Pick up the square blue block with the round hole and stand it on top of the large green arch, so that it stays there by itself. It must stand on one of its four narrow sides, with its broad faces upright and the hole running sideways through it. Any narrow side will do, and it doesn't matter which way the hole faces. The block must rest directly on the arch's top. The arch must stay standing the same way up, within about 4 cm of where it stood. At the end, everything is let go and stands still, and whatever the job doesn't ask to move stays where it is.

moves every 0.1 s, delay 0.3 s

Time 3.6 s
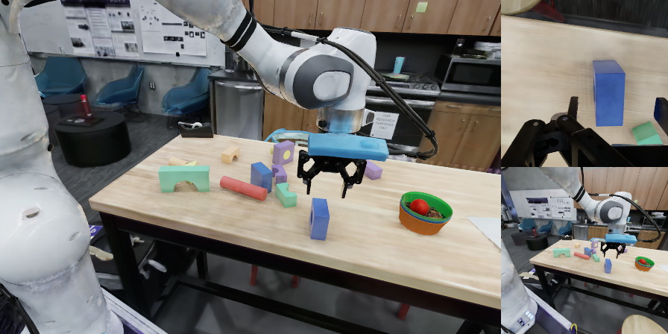C529 R547595381501600500402501517075e445485336

hold
hold
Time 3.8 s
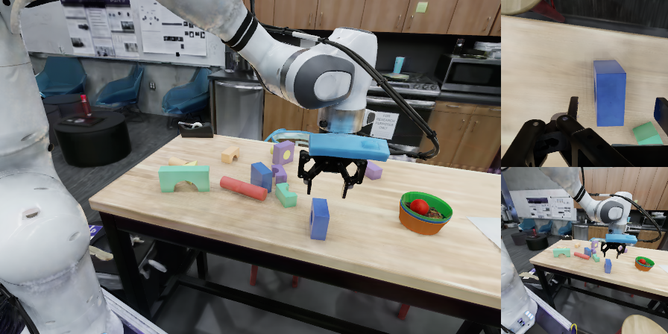C529 R547595381501600500402501517075e445485336

R499509509500498500489
R499518518500497500489
R500529519500496500491
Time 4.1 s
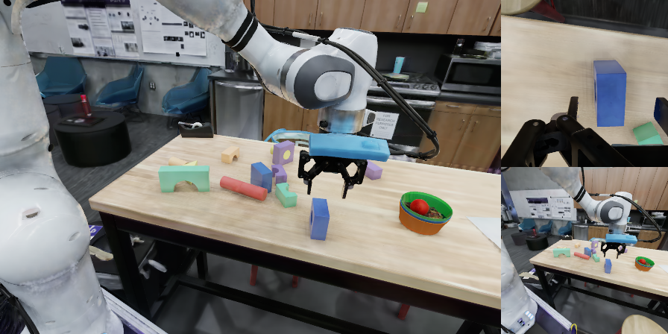C529 R547595381501600500402501517075e445485336

R502535517500497499500
R504534512
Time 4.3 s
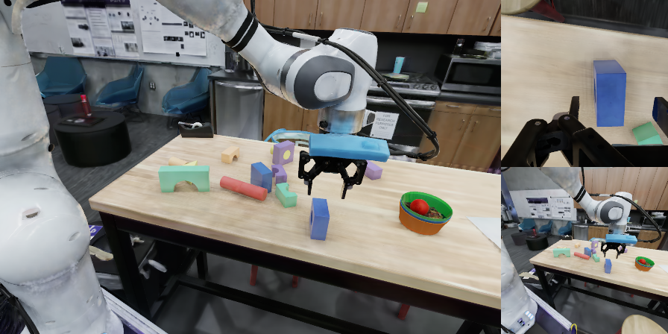C529 R547596381500600500401500517073e445485336

R504530507
R502524505
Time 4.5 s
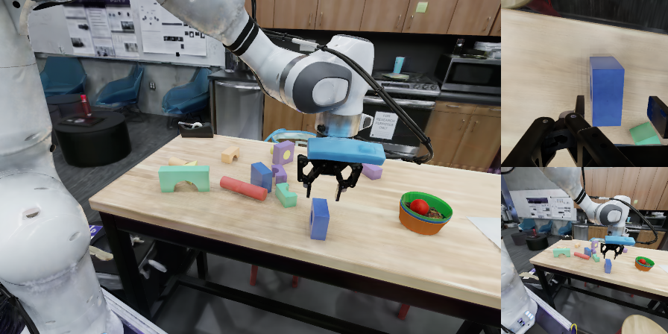C529 R546598383499600500401499515064e446486338

R501518504
R500515504
